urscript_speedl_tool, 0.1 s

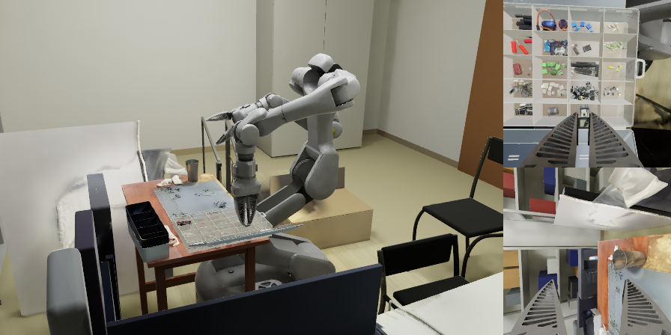R -185 568 2057, -87 38 -32, 34 93 15, 119. L -20 741 1463, 0 100 0, 91 0 41, 18. Camera 809, 0 34 94, 100 0 0

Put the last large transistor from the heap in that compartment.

speedl(in_tool([0.000, 0.000, 0.000, 0.00, 0.00, 0.00]), a=5) # right
rq_move(2) # right
speedl(in_tool([-0.001, 0.001, 0.071, 0.00, 0.00, 0.00]), a=5) # left
rq_move(232) # left
